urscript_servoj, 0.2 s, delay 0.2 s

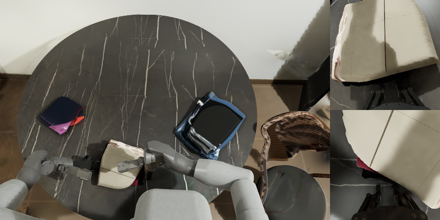R joints 57 0 -90 -71 0 55 57, 328 121 14, -3 16 -99, 97 24 1, 23. L joints -61 77 109 -77 -7 -43 -21, 344 354 28, 24 -65 -72, -87 19 -46, 23. Camera 19 34 1240, 47 2 -88, 8 -100 2
servoj([0.9883, -0.0017, -1.5676, -1.2364, -0.0040, 0.9642, 0.9943]) # right
rq_move(175) # right
servoj([-1.0691, 1.3442, 1.9022, -1.3404, -0.1272, -0.7522, -0.3677]) # left
rq_move(175) # left

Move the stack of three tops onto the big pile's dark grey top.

rq_move(173) # right
servoj([-1.0240, 1.3208, 1.9143, -1.2768, -0.1891, -0.8361, -0.3058]) # left
rq_move(172) # left
